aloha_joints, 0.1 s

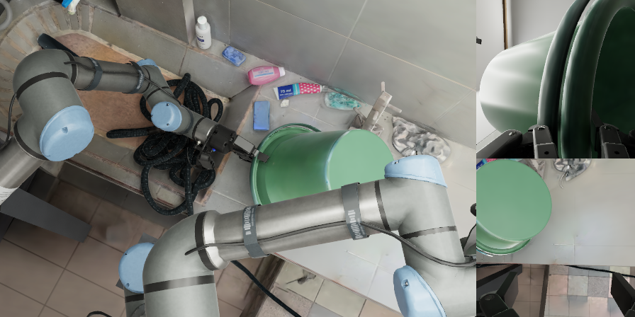R joints -146 -105 -51 -109 104 -56, 269 -820 595, 25 6 -97, 0 -100 -6, 87. L joints -126 -144 -90 -102 -32 -111, 397 -436 166, -10 -97 21, -1 -21 -98, 34. Camera 23 -497 1535, 24 9 -97, 42 -91 2
[-2.195, -2.515, -1.571, -1.784, -0.557, -1.934, 0.39, -2.554, -1.833, -0.883, -1.904, 1.823, -0.979, 0.99]

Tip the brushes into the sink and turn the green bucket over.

[-2.176, -2.507, -1.574, -1.886, -0.521, -1.861, 0.00, -2.554, -1.833, -0.883, -1.904, 1.823, -0.979, 0.99]
